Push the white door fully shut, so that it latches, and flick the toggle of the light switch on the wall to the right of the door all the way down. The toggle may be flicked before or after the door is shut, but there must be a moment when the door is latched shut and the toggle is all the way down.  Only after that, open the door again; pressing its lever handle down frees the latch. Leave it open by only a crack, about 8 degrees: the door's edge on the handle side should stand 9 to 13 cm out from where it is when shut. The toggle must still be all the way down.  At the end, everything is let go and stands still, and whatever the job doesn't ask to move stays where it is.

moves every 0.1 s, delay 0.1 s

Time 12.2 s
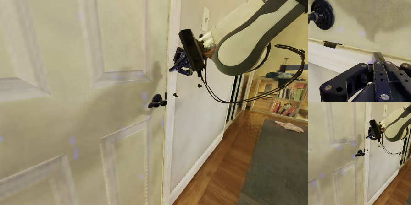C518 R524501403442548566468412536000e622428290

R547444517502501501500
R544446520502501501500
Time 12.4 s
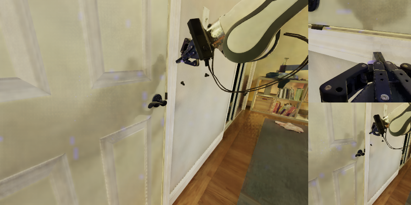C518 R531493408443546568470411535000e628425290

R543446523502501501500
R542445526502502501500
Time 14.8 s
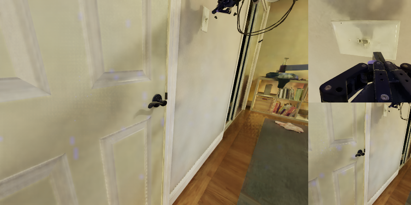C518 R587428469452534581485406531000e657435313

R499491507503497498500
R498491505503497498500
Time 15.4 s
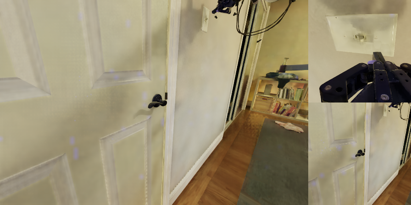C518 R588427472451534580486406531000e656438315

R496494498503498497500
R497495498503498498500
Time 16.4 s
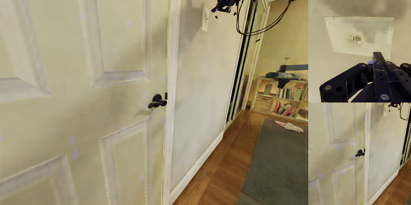C518 R587426471450533580483406528000e656438315

hold
hold
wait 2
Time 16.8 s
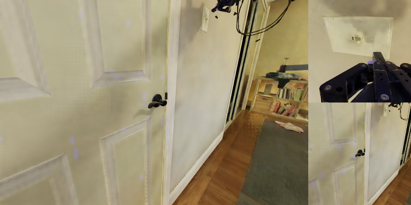C518 R587425471450532580483405528000e656438315

hold
hold
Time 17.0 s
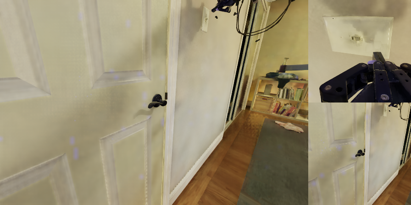C518 R587426471450532581483405527000e656438315

hold
R497503499
R494505499
R492506499
R491506500
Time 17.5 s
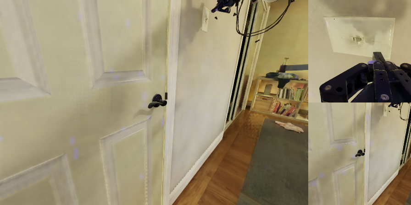C518 R586426471450532580483405527000e656438315

R492505500
R493505501
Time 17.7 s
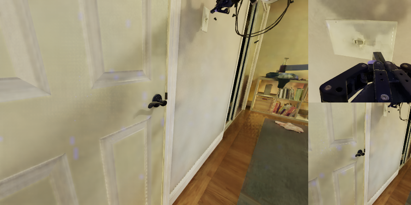C518 R585427471450532580482405527000e656439316

R493505501
R493506502
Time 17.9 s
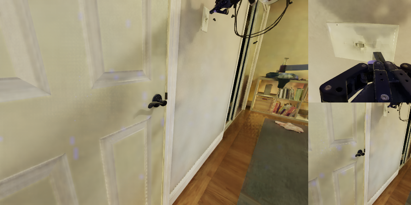C518 R584428471449532580482405527000e655439316

R493506502
R494505502
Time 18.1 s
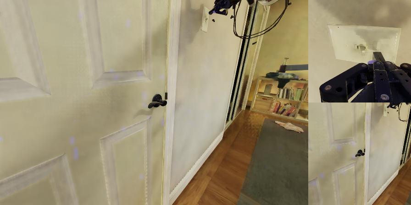C518 R583429471449532580482405527000e655439316

R495503504
R496501505
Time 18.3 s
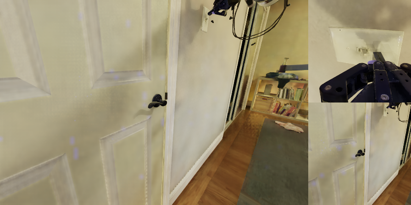C518 R581430471449532580482405527000e654440316

R497499506
R497497506
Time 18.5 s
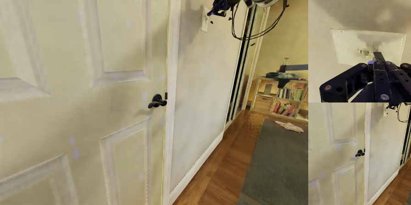C518 R581431471449532580482405527000e654440316

R498497507
R498497507
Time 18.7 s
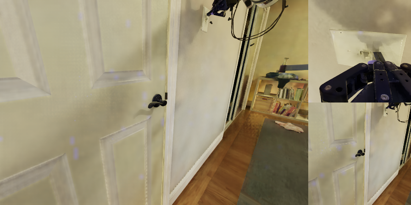C518 R580430471449532580482405526000e653441317

R498497507
R498498506
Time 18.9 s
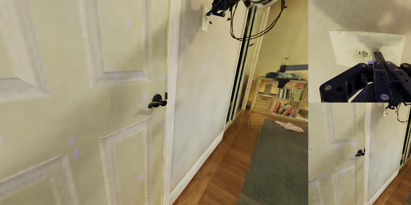C518 R580430472449531580482405526000e653441317

R498499506
R498499505498502500500
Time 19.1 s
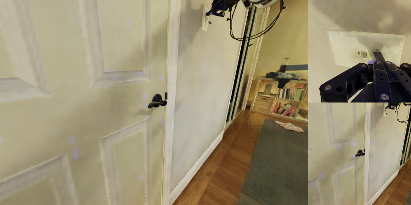C518 R580430472449531580482405526000e652442318

R500500500500500500500
hold
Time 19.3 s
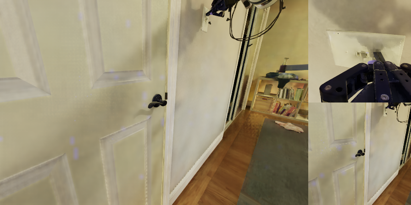C518 R580430472449531580482405526000e652442318

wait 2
R502500499498501500500
R504500498497502500500
R504502499497502500500
R504505499497502500500
R504508499497502500500
R504510499497502500500
R503511499497502500500
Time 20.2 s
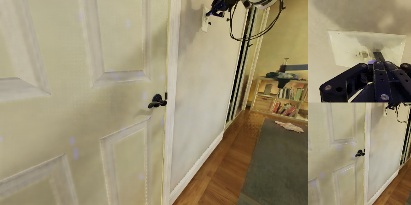C518 R580431472449532580482405526000e653442318

R503512499
R503512498
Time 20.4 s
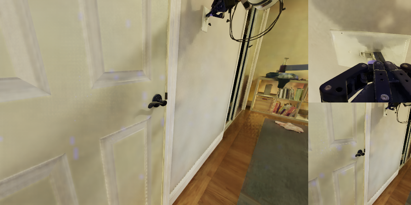C518 R580432473449532580482405526000e653442318

R503514498
R503516498497501500500
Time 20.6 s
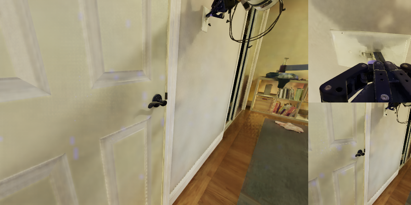C518 R580432473449530581483405525000e653442318

R503519498497501500500
R503520497496501500500
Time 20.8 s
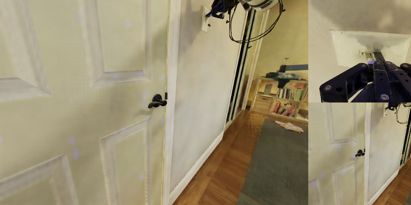C518 R580432473449529581483404524000e653442318

R503521497496501499500
R506519493495501499500
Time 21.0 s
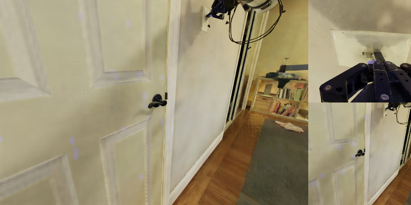C518 R580434473449530581483405525000e653442318

R509513490496501499500
R515507477496500499500
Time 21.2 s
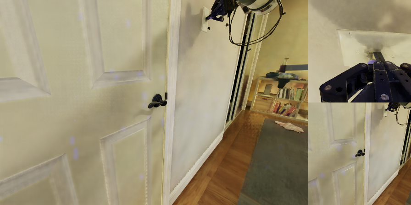C518 R581435473449530581483405525000e654441317

R520507464495500499500
R517506466495500498500
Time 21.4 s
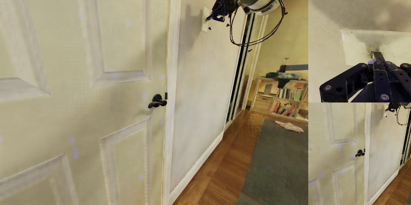C518 R582436470449530581484405525000e657439316

R508510459494499497540
R498515453493498496540
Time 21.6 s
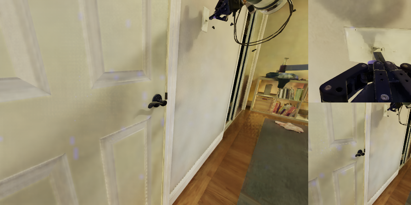C518 R584436466449531580483405526002e660435313

R494516454494498497540
R489520454493497496533
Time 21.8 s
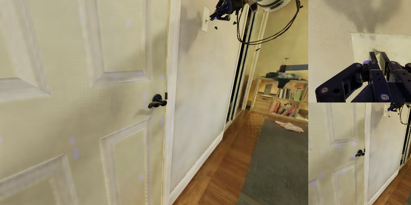C518 R582438461447534578482406528022e662431309

R487522455493498496523
R487522459494498496514
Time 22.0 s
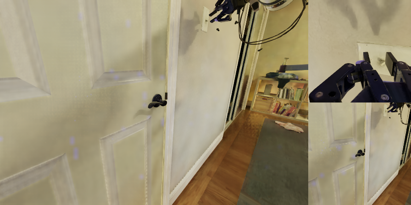C518 R579441455446536576479407530041e663428306

R485522459494498496500
R485522459494498496500
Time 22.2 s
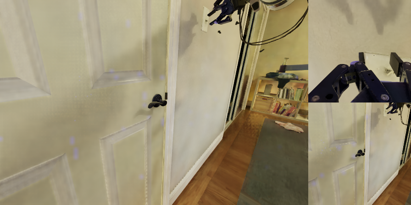C518 R575444450445539574477408531046e663426303

R486520461493498497500
R486521461494499497500
